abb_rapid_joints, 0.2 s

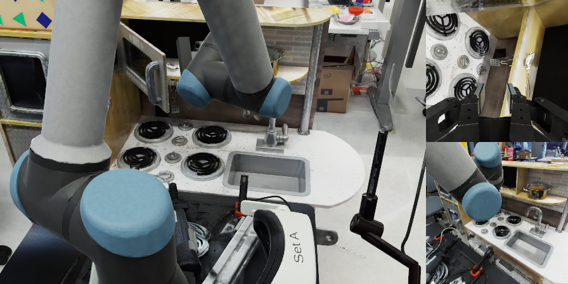R joints -204 -69 128 -180 -50 231, 611 45 307, 62 42 -66, 62 26 74, 29. Camera -378 -181 786, 81 15 -56, 18 -98 0
MoveAbsJ [-204.2,-68.5,127.8,-179.9,-50.4,230.7], vmax, fine, tool0;
g_MoveTo 28.8;

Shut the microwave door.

MoveAbsJ [-206.1,-72.0,131.0,-177.7,-50.3,227.4], vmax, fine, tool0;
g_MoveTo 33.8;
